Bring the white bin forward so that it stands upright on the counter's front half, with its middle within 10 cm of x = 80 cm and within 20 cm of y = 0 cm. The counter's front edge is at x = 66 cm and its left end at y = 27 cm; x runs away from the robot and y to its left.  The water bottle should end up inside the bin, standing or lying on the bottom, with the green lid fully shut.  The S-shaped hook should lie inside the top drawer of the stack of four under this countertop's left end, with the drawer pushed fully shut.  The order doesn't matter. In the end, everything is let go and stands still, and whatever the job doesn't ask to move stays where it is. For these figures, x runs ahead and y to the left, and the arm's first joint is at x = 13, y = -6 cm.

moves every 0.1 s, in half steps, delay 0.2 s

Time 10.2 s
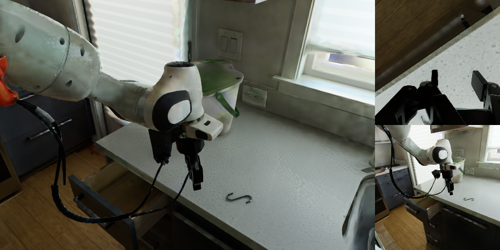C533 R508644395510599492484509598045e420531325

R627526487507562516500
R588528495503548516500
R562526499501538516500
R536528500497526514500
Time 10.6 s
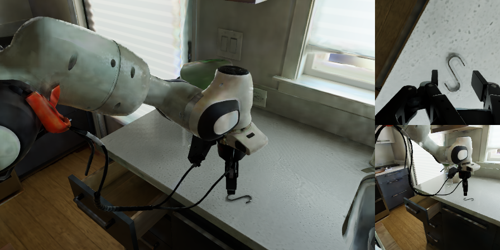C533 R532644392506600501518498598045e435538324

R518528497495520514500
R504528496491514514500
R496528494491510512500
R492528492489508511500
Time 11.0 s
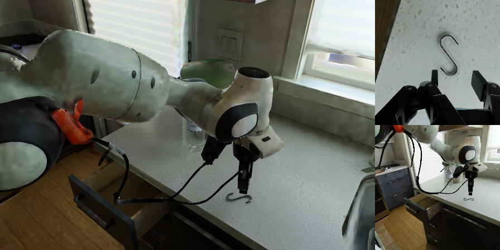C533 R539644393505600504529495596045e441542325

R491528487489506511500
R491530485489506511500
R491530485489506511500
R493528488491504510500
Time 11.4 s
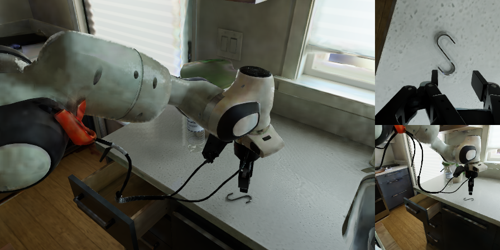C533 R539644393504600504530495595045e442543325

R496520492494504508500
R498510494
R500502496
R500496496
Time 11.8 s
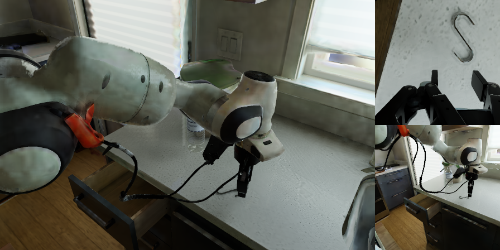C533 R538647392500600501533499594045e444544326

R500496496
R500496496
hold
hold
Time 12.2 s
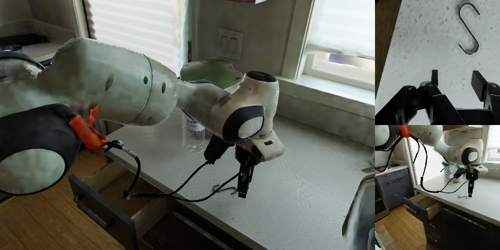C533 R539647392499600500533500594045e444545326

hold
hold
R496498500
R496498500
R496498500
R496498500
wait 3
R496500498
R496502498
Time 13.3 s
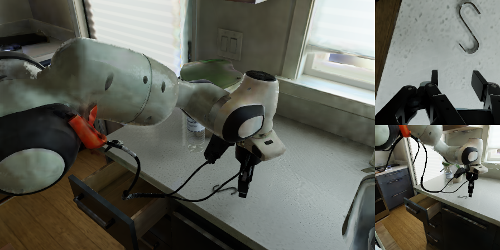C533 R539647392499600500533500594045e444545326

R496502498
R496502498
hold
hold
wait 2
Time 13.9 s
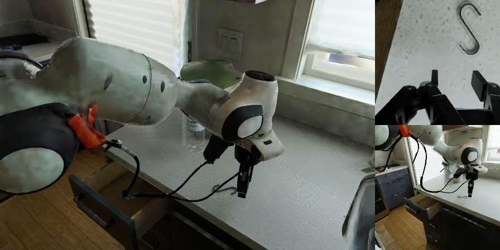C533 R538647392499600500533501594045e444545326

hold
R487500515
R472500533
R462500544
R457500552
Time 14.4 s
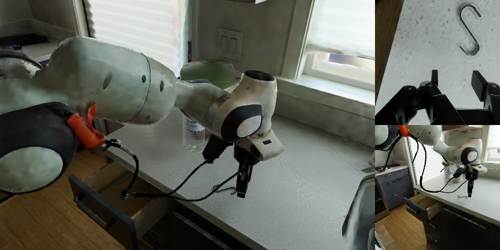C533 R537647392499600500533501594045e444544327

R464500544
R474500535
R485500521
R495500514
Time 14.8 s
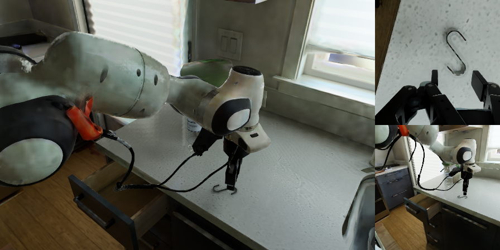C533 R531647399498600499533501594045e442544328

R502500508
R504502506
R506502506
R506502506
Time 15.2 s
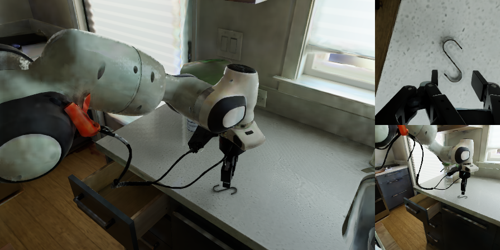C533 R529647401498600499533502594045e441543329

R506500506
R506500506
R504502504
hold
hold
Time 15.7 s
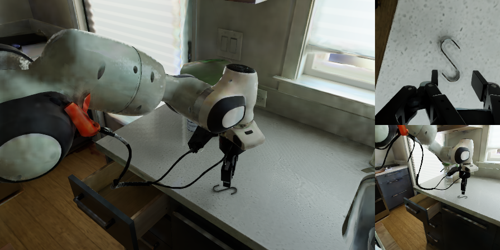C533 R529647402499600500533501594045e441543329

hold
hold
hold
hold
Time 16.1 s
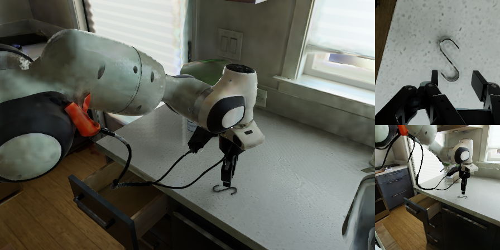C533 R529647402499600500533500594045e441543329

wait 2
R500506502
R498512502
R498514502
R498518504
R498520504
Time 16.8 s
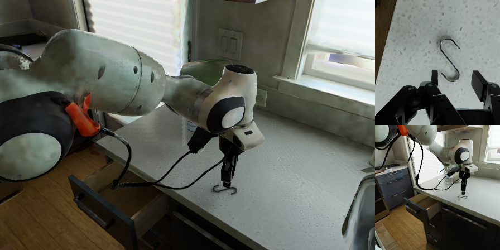C533 R529648402500600500533500594045e441543329

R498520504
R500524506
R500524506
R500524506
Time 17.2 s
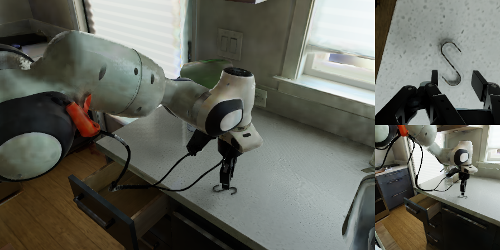C533 R528649402500600500533501594045e441543329

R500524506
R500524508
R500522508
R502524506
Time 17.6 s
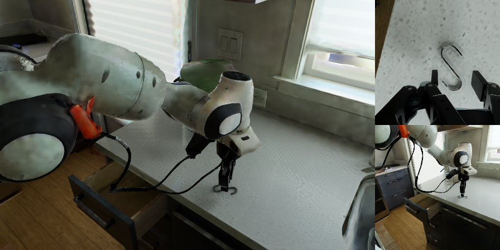C533 R528652402500600500533501594045e441544330

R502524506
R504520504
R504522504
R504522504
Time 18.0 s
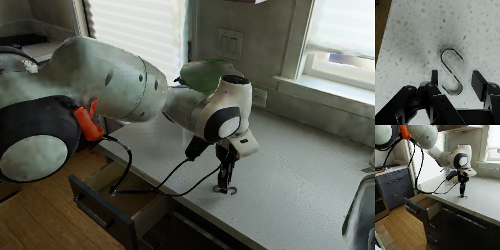C533 R527654402500600500533501594045e442544330

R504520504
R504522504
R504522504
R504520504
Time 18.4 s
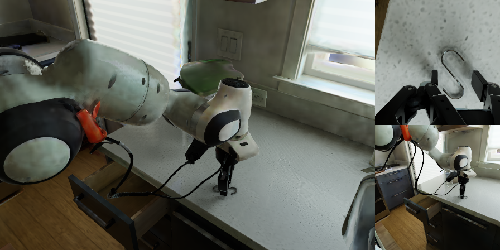C533 R528657402500600500533501594045e443545330

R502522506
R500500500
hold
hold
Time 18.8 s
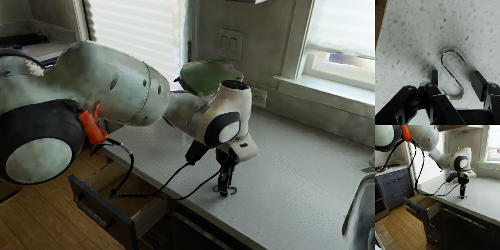C533 R528657402500600500533500594045e443545330

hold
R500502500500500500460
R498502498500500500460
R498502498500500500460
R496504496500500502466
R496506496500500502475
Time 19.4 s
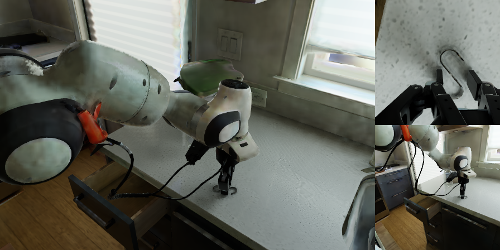C533 R528657402500600500533500594033e443545330

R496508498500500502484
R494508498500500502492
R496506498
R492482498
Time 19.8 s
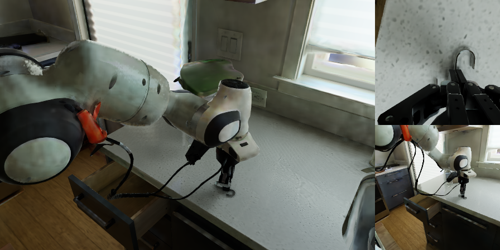C533 R528657402501600500533500594001e443545330

R490456497500498502500
R450442505500478502499
R413428513500460502499
R365438521498438502499
R331452523498424502499
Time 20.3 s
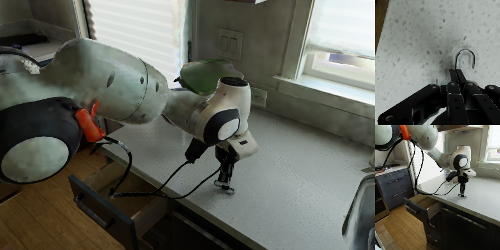C533 R526655403501600500529500596001e441544330

R313466520498416500499
R311474516500412498499
R319478512502412496499
R325480511502414496499
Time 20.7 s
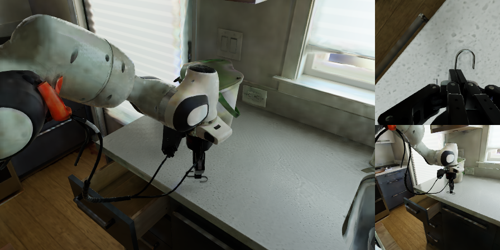C533 R507650409498600499498501600001e432537329

R329482509504418494499
R333482509504420494499
R341486510504428492499
R349488512504434492499
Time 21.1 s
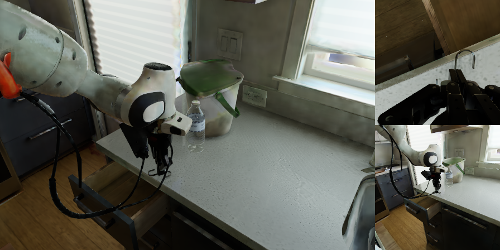C533 R474651413496600498451499587001e414529328

R379498516507450490499
R407506521507464490499
R441510523506476492499
R463512526506486496499
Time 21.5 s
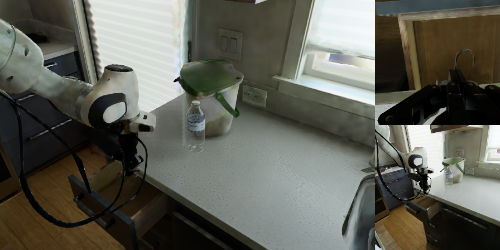C533 R451653414497600497428500569001e400526328

R483504527506490496499
R492500530506494498499
R496494530506494498499
R498490530506496498499
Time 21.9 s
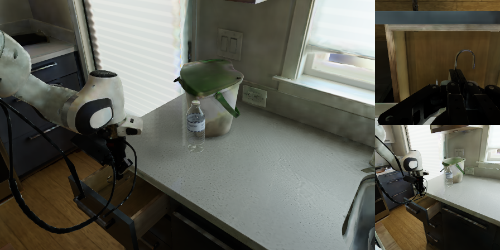C533 R444657414499600497424501565001e397526328

R500488530506496496499
R500486530506496496499
R500486530506496496499
R501486528506496496499
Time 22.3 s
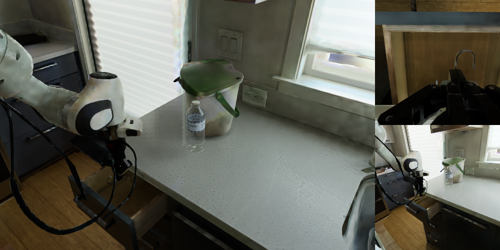C533 R444658414498600497424501564001e398526328

R501486524506496498499
R501488518
R503490512
R504492508
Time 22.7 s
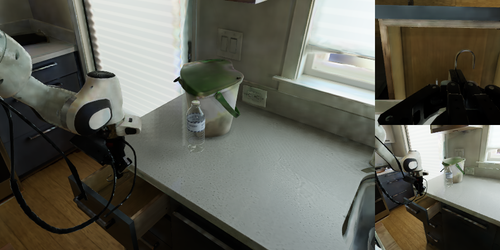C533 R443657416500600499423500563001e398526328

R502496504
hold
hold
hold
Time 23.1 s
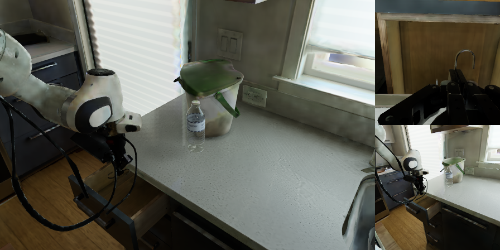C533 R444656418500600501423500563001e398526328

hold
R498528498
R500556498
R500594500
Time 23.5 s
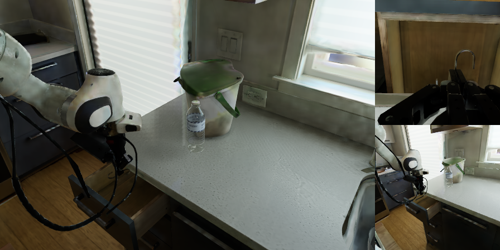C533 R444656418500600501422500563001e399527329

R502626500
R500646502
R494656506502506504499
R489644509502506504499
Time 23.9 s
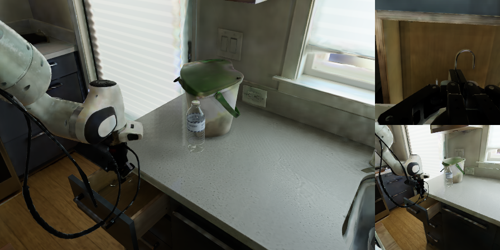C533 R445666417502600499421502561001e409529332

R487626511502504504499
R491592518
R497566518
R499540518
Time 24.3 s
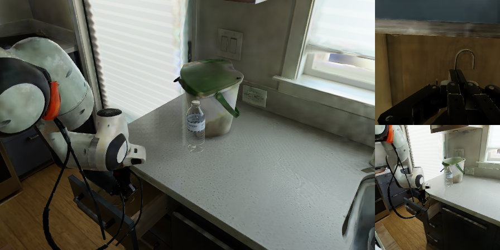C533 R444687416500600498421501561001e426537338

R501524514504504498499
R499512512504504498514
R500506508502504496514e493502512
R498504506502504496513e491500512
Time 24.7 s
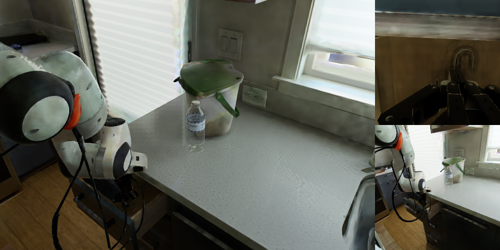C533 R444694417499600499421500562001e431542342

R498504506502504498505
R496502506
R498500504
R498500504
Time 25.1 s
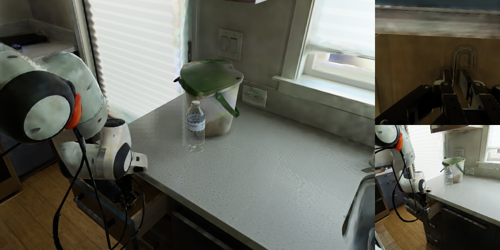C533 R444694418499600499421500562015e431542343

hold
hold
hold
hold
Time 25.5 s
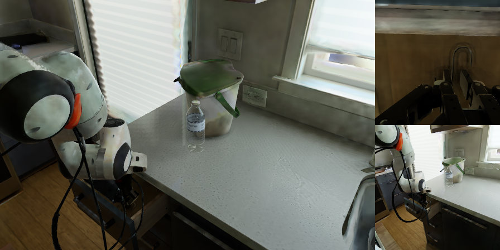C533 R444694419499600500422500563015e431542344

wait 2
R498470496
R498440496
R496386494
R497340482
R494316464494496496500
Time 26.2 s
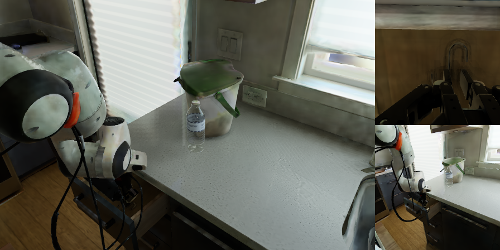C533 R444691421499600502423498564015e429541342

R489312445492494494500
R455358407492494492484
R424406376495494490484
R398452346495496488487
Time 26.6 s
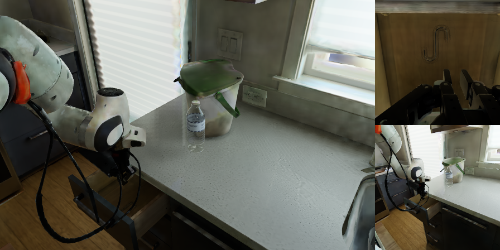C533 R443667423496600505424494565014e412531332

R385478330497496486500e248506375
R391498334499496486500e289522361
R398510346503496488500
R434550390503496490500
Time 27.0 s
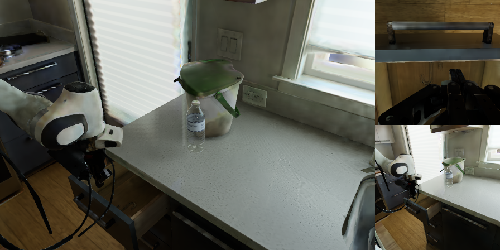C533 R427660406497600504423495564000e381526322

R468586428502496492500
R494602464
R501608488
R502586506500500508500
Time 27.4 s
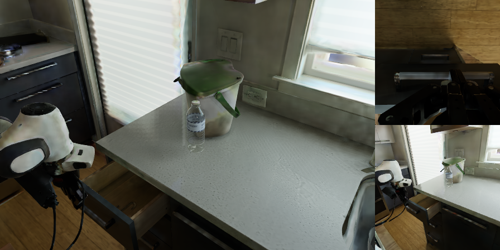C533 R417667391504600505423500564000e368528311

R501564520501500510500
R504540530504500508500
R506522538504500506500
R510510543506498504500
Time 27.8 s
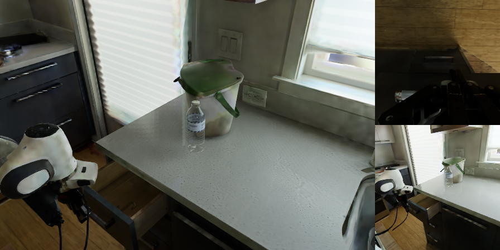C533 R419678390505600506423500563000e380526322

R514504545506498502500
R533504562510498499500
R553500587516500495500
R572498612524502495500
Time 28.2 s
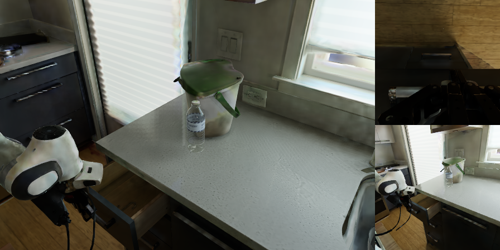C533 R421680393504600508422499563000e388526327

R585496629530502496500e666530539
R593496641532502496500e658538548
R602498650534502494500e637546563
R599500641530502494500e608548570
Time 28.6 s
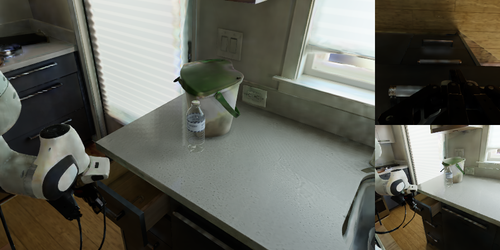C533 R427680400509599512421499562000e398527330

R593502629524502493500e582546570
R578504608516502493500e559540563
R563504587510500495500
R546504569504500496500
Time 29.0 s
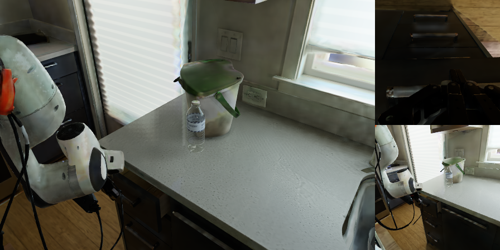C533 R438679416511596526422492562000e413531335

R537502556
R532502544
R528500536
R527500525
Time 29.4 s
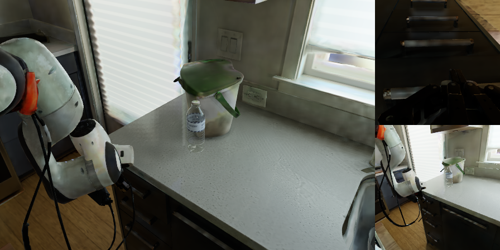C533 R443680424513595529422491562000e418534340

R523498519
R521498517
R519498515
R519498513
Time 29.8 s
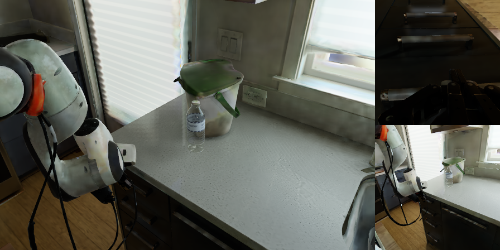C533 R444680426512595530422490562000e419535341

R519498513
R519498513
R516498509
R512498505
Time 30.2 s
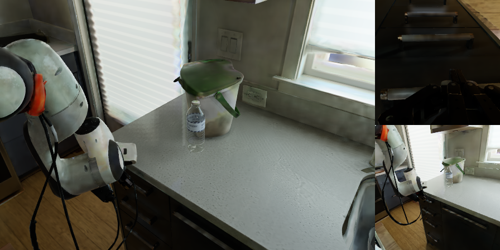C533 R445680427513595529422491562000e419535341

R510496503
R510496505
R510496505
R493486486
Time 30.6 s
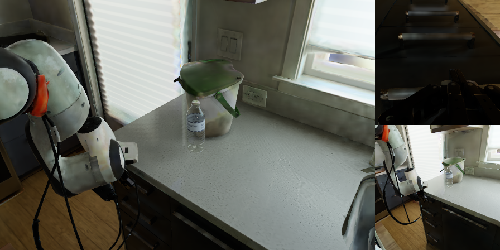C533 R446680427513595529422492562000e420536341

R474474467502502496500
R472426464505508486500
R470378462505516476500
R476332471508522464500
R487304475508528456500
R495312486510530456500
R502332496510532460500
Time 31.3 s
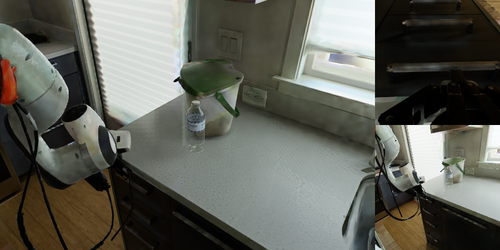C533 R446666429524592531424498565000e409530334

R519368527514530465500
R535394562516528469500
R551416597519526473500
R562432619521524475500
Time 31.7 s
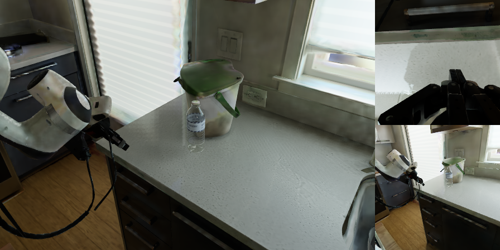C533 R448641433545584531434508574000e393525321

R569442636523522477500
R570450646523522479500
R570452654523522479500
R568452658523522479500
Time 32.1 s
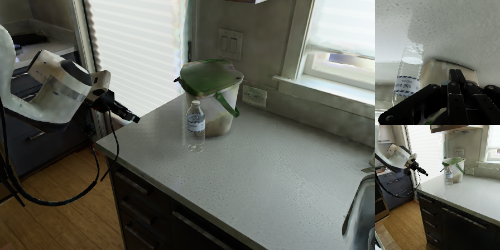C533 R459622451563570533446509584000e396526327

R562454657523520479500
R556458655523518479500
R545468637519514481500
R538476622517512483500
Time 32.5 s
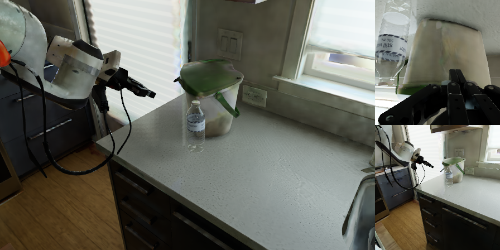C533 R471610471575558532458506590000e406532340

R527490596513510487500
R518498575511506489500
R507508554507504490500
R500512538506502492500
